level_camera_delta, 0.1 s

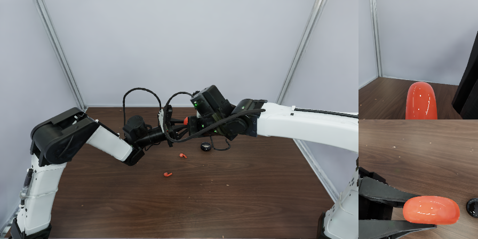R 47 426 481, -35 65 68, 93 18 31, 13. L 31 451 518, 95 -18 23, 24 1 -97, 20. Camera 654, 0 63 77, 100 0 0

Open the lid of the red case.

R502494509503504502494 L500499502500499500490
